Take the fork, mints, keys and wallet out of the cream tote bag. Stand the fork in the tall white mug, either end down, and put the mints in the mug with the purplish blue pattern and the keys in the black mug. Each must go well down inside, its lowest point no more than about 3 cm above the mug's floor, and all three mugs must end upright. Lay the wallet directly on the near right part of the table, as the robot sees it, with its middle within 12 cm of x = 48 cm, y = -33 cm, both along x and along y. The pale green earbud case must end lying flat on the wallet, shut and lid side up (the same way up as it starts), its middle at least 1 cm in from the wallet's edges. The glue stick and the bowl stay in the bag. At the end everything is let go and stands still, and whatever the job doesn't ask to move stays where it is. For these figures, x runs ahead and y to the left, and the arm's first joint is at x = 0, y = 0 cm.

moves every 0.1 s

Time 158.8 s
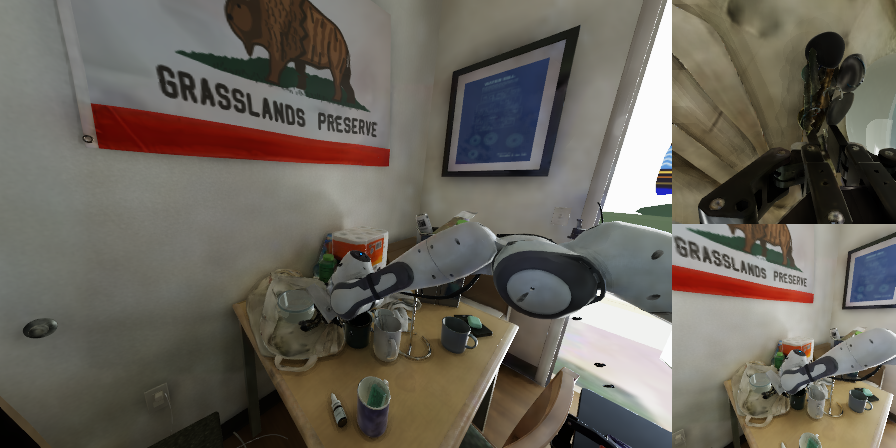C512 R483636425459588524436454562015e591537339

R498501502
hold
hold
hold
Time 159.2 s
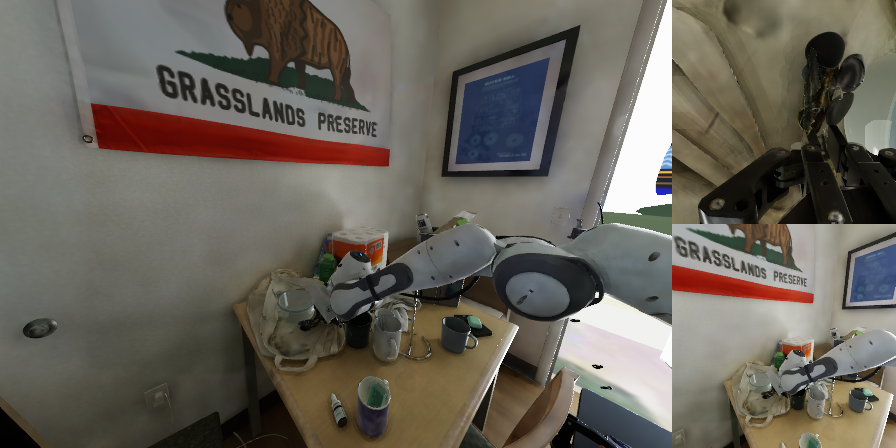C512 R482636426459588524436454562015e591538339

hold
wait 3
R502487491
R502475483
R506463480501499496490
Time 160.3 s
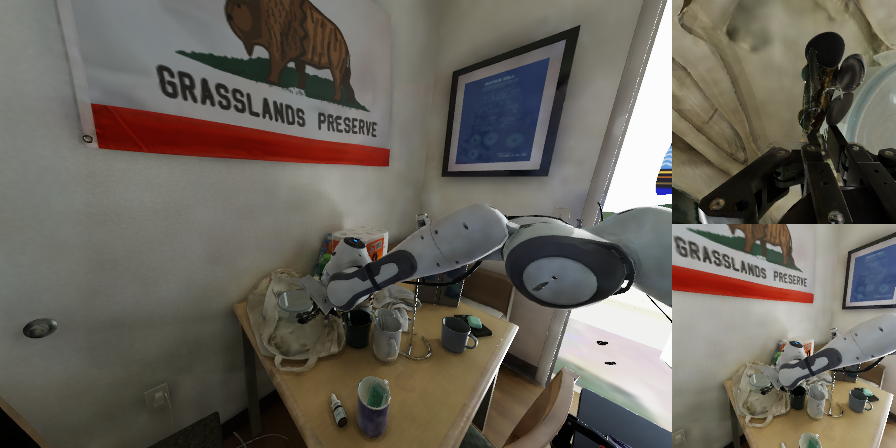C512 R482622421466590528429456555015e589526332

R540457492512503474490
R541458495513503474490
R542459498513503474490
R542461499514503475490
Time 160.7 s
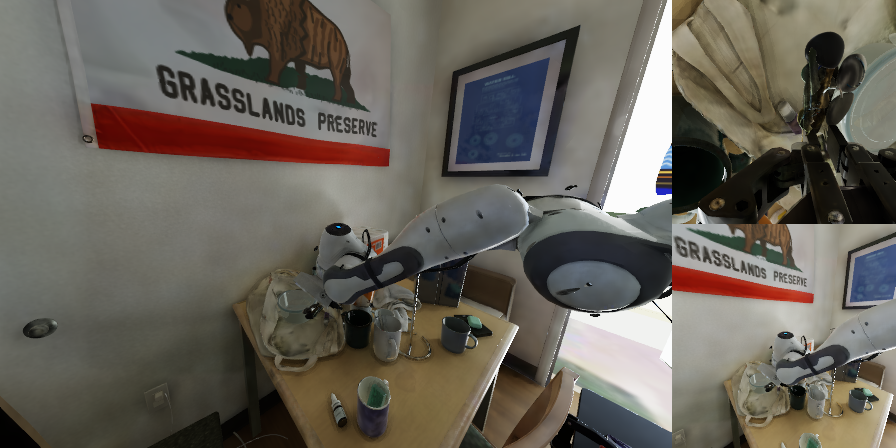C512 R489611419488591539419468549015e586519323

R541462500514503475490
R540465501515503476490
R540467501515503476490
R543468502515503476490
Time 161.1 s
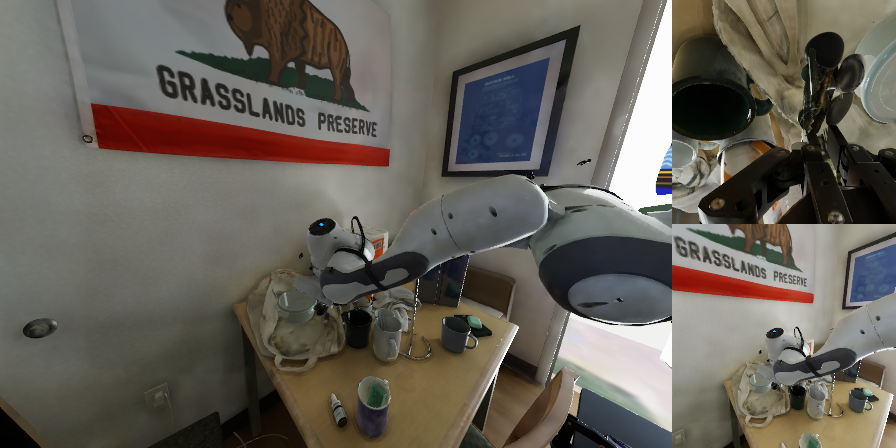C512 R497603419509586551412482544015e584517316

R548468502516503476490
R551473502516503476490
R554479501516502477490
R543484501512503484490
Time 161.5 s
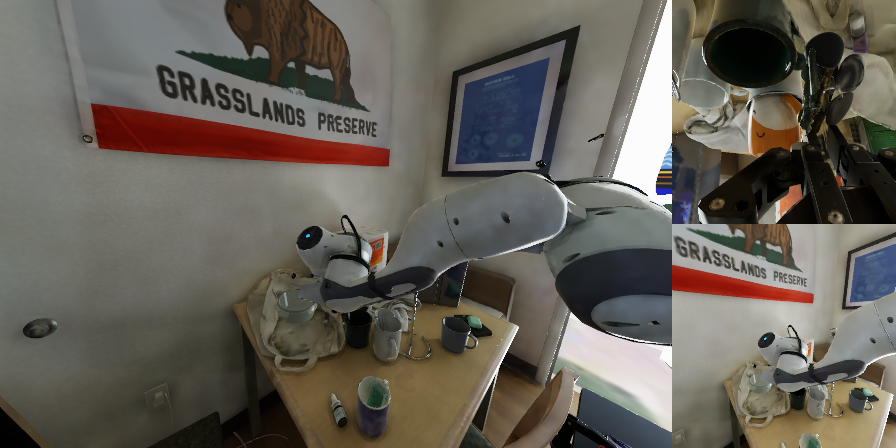C512 R507598419527574562409498542015e582516309

R541488501512502484490
R540488501512502484490
R535488502512502486490
R531492502511502488490
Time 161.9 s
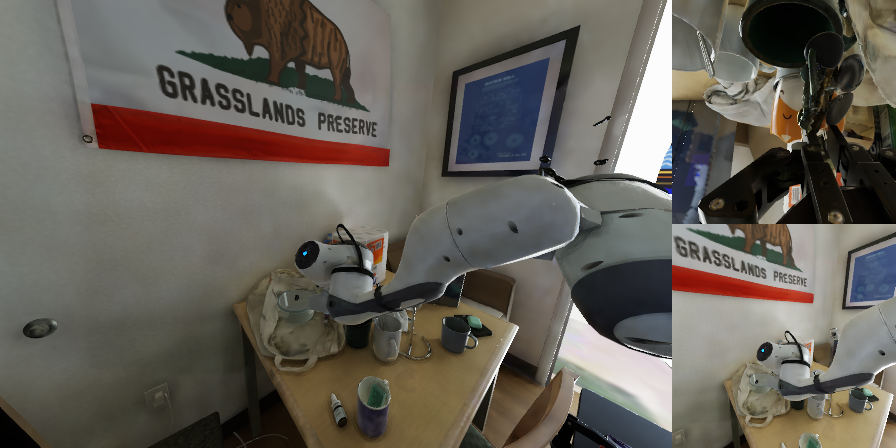C512 R515598418537564567410508542015e581515305

R527494503510502490490
R525494504509502492490
R523494505509502493490
R521492505509501494490
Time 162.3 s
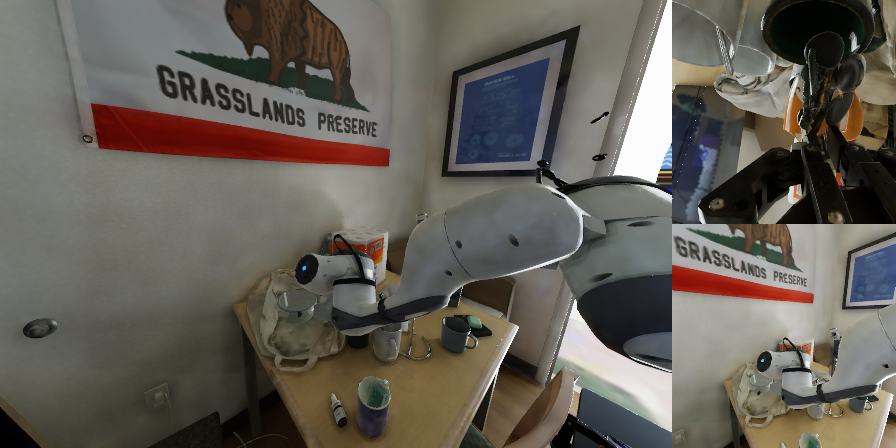C512 R520600418541558570410513542015e580517303

R520492504508501494490
R519491504508501495490
R518491503508501495490
R516490504507502496490
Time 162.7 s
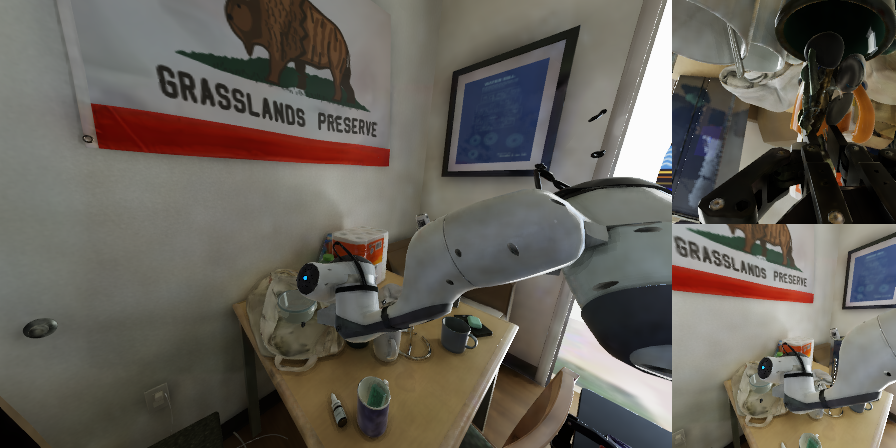C512 R522601418544554572411516542015e580517301

R513489504507502497490
R511488504506502498490
R510487505506501499490
R509486505506501499490
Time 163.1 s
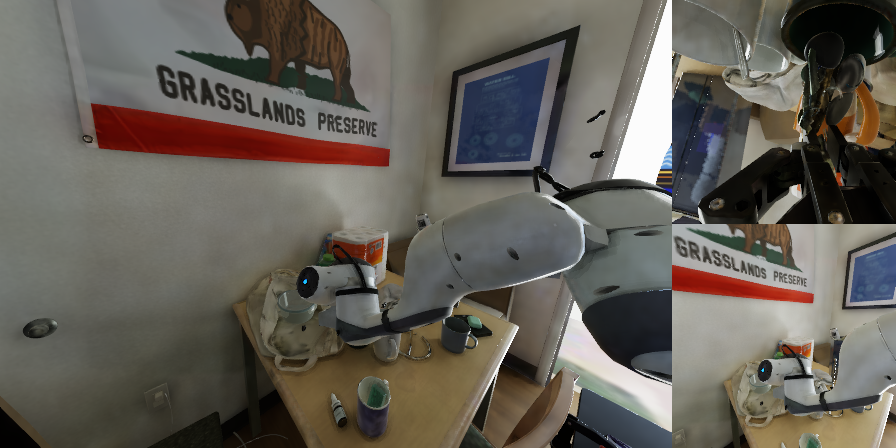C512 R523602418545553572411517542015e579518301

R509486505506501500490
R508489503504501500490
R506493500
R504497499
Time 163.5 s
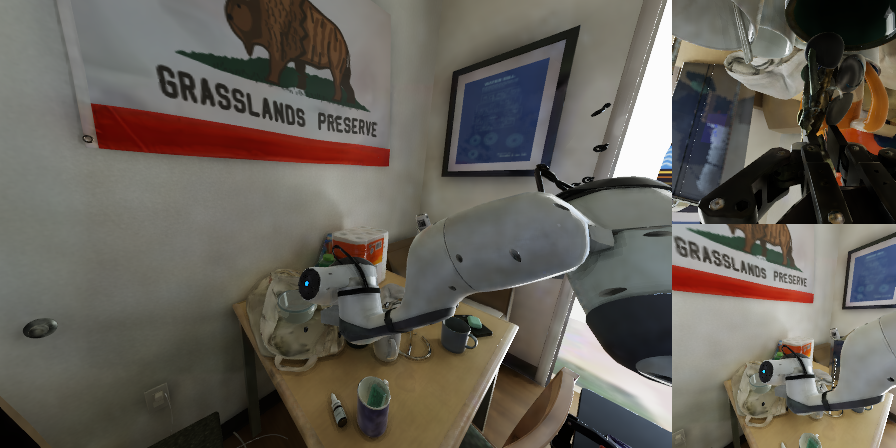C512 R525599419546549574412516544015e579517300

R502498498
R501499498
R500499498
hold
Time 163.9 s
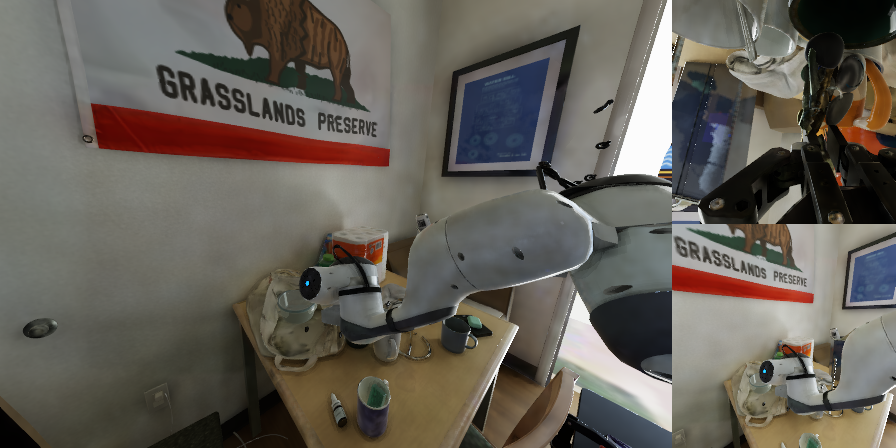C512 R526598419546549574412515544015e580517299

hold
hold
R499502500
R498503500
R498502500
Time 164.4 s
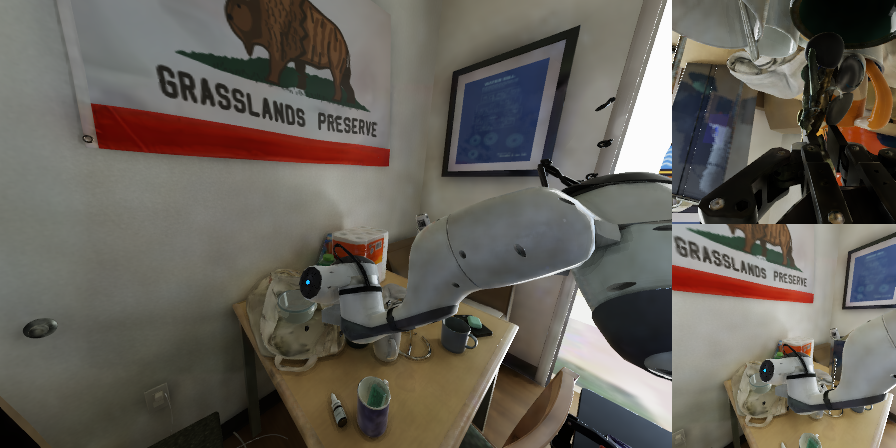C512 R526598418546549574412515544015e580516299

R498502501
R499501502
R499500502
R499500502
R499500502
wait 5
R499507501
R498514502
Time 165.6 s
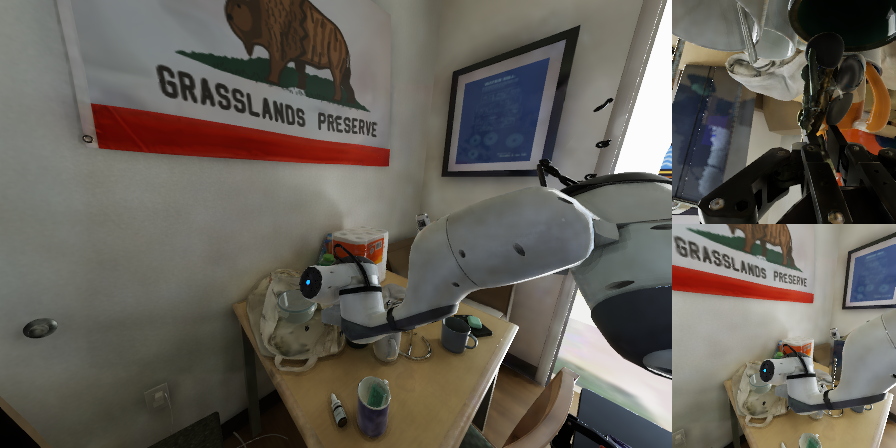C512 R526599418545550574411515544015e580516300

R498528503
R498536504
R499534505
R498533505503501500490
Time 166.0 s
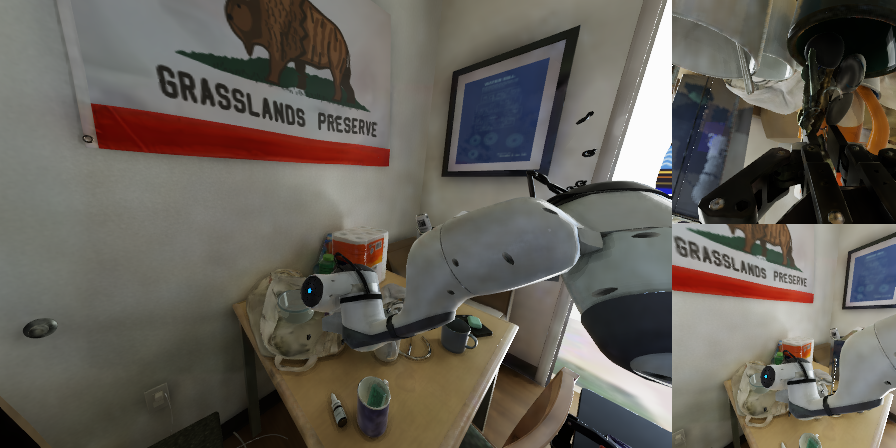C512 R526607418545552573411517543015e579519301

R497530505503501500490
R496527504503502501490
R496524504503502501490
R496521504503502501490
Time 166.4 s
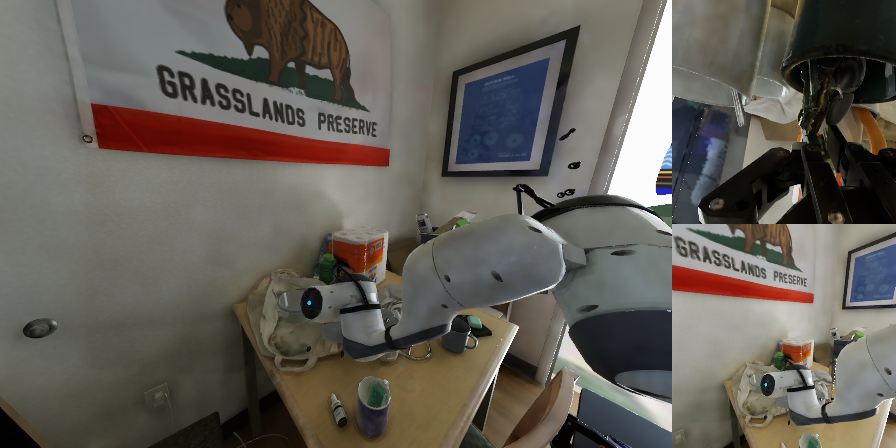C512 R526613419545551573411518543015e578523302

R497519504503502501490
R497518503502502502490
R498517503502502502490
R498517502502502502490
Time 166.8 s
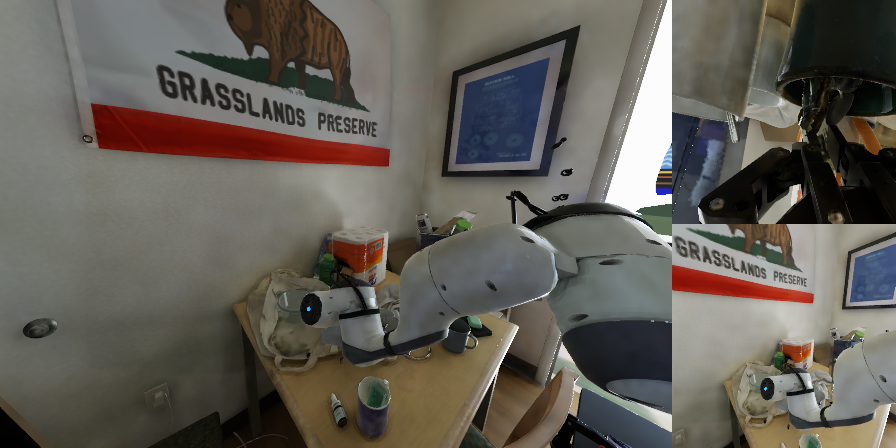C512 R526616419545550574411517543015e577525302

R498516502502502502490
R498514502502502502490
R498511502
R498510502
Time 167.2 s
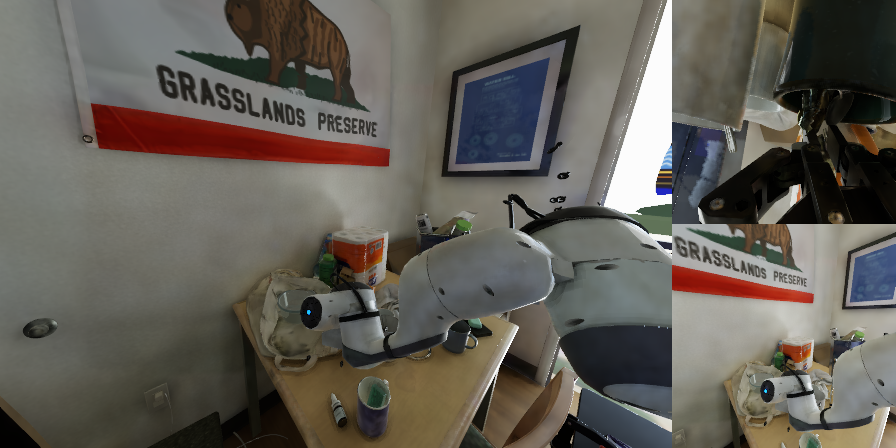C512 R525618419545550574411517543015e577527303

R499509502
R499507502
R500504502
R500500502
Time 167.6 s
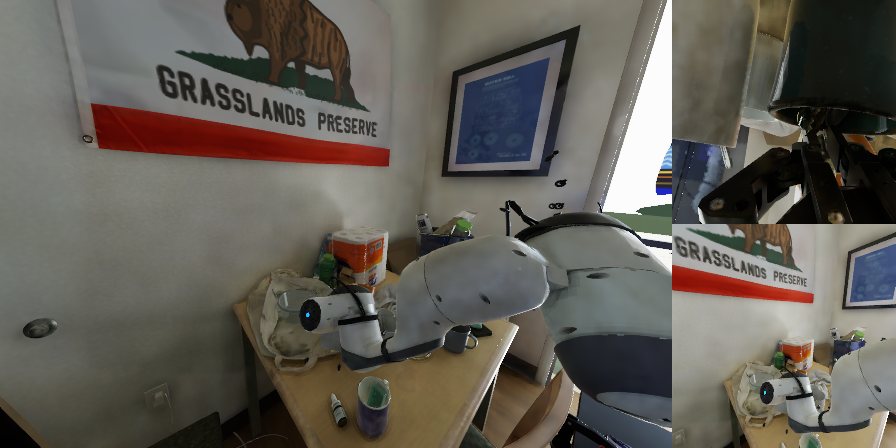C512 R525620419545551573412515544015e576529303

R500498502
R500497501
R500497499
R501498498
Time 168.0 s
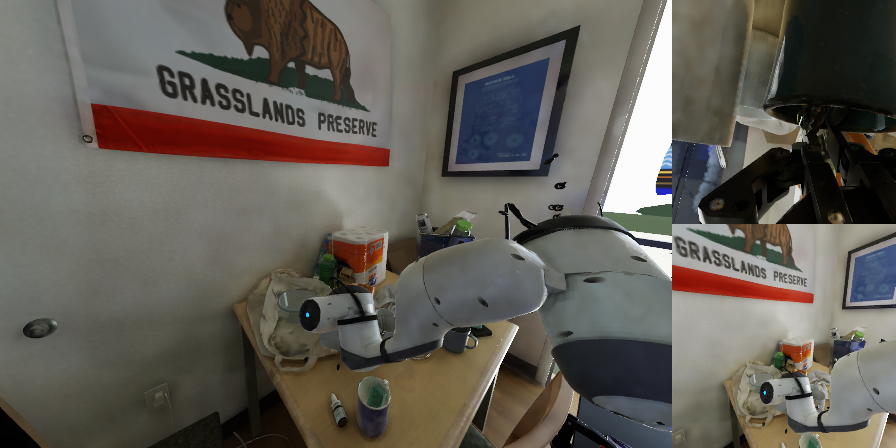C512 R525620420545550574412515544015e576530303

R501499498
R502499498
R502500498
R503500498
R503500499
R503500499
R503500499
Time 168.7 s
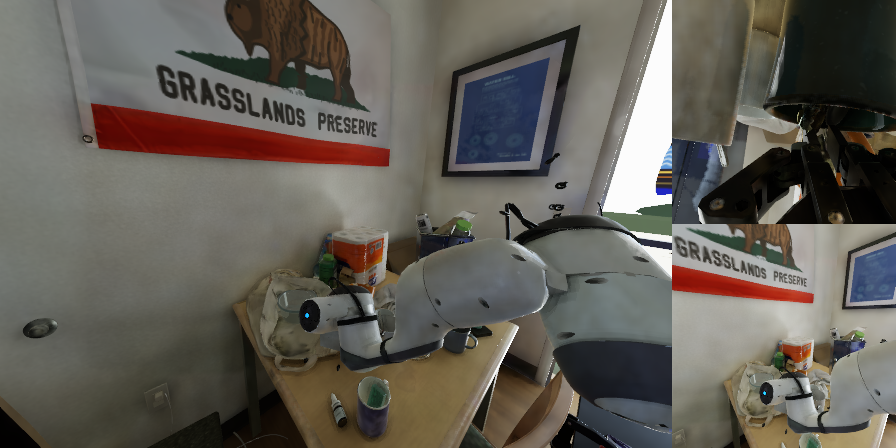C512 R525620420545550574412515544015e576530303

R502499499
hold
hold
hold
R500499499499500500522
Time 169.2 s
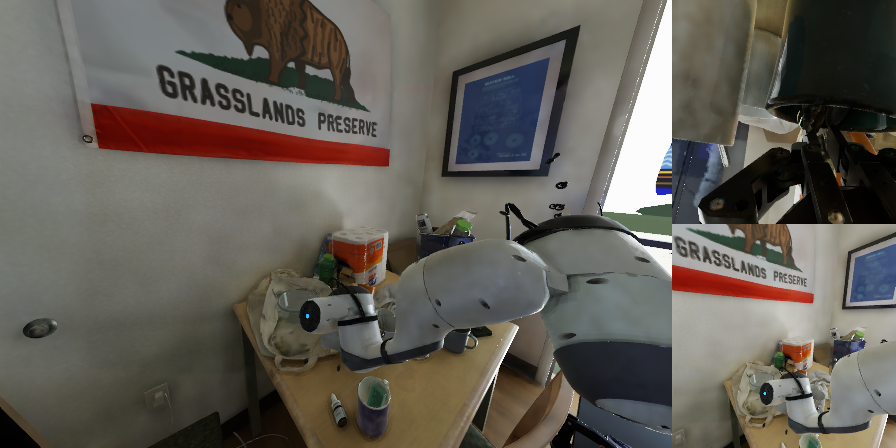C512 R525620420545549574412515544015e576530303

R500499499499500500522
R500499499499500500522
R500500499499500500514
R500500499499500500505
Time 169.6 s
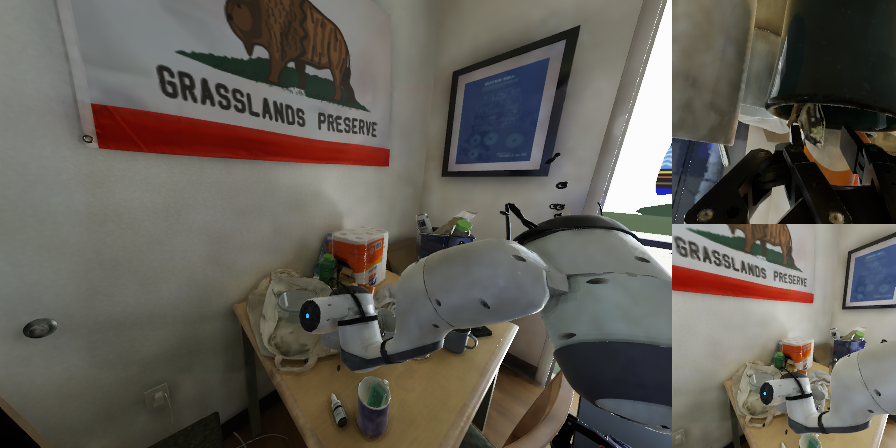C512 R525620420546549574412515544037e576530303

hold
hold
hold
hold
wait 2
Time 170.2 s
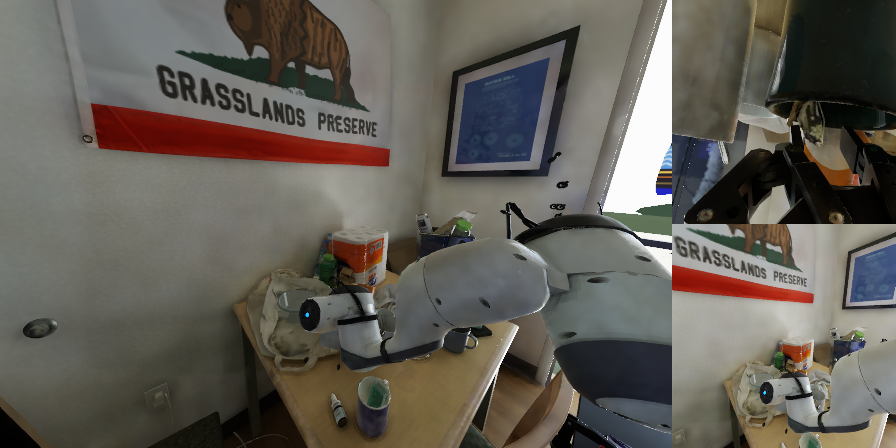C512 R525620419545550574412515544037e576529302

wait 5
R496491494
R493481488
R491471485499500501500
R491465482497500502500
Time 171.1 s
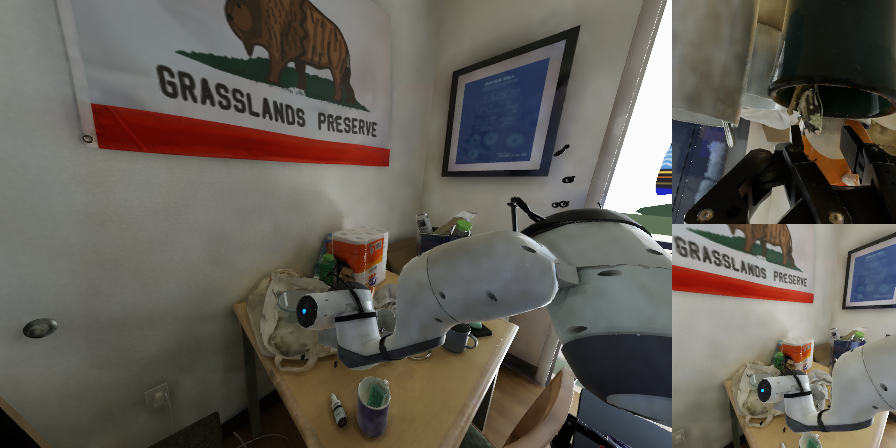C512 R523615417545551573412515544037e577526301

R497461484492501506500
R502458487486501509500
R507456490482502512500
R509455491480502513500
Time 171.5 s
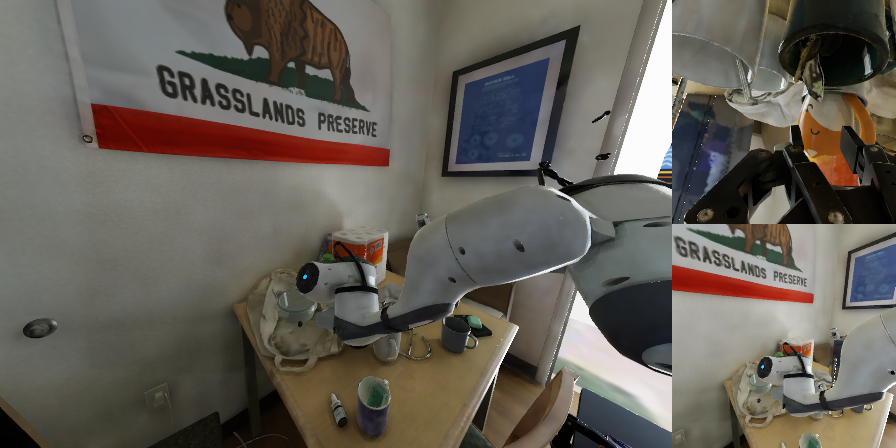C512 R522602413542562566411514544037e581514301

R509455491479501515500
R509457491479501515500
R508458490480501515500
R508459490480501514500
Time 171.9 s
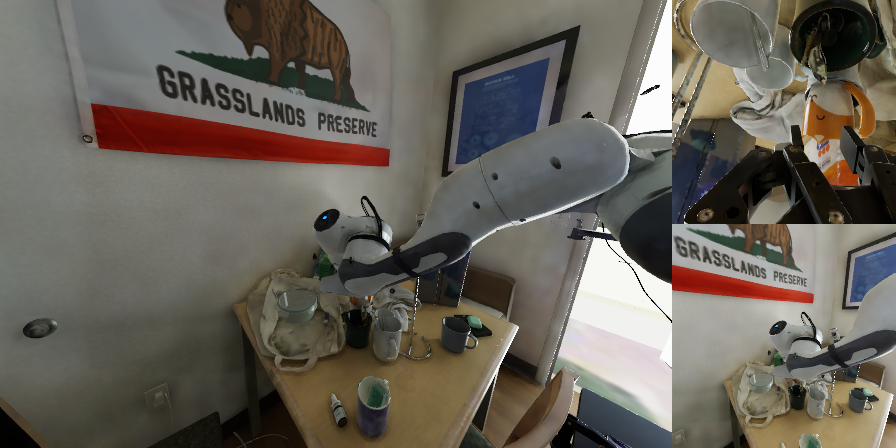C512 R524588411533580550410510543037e591500305

R506472492486501510500
R505486496492501506500
R503499498497501502500
R502507499
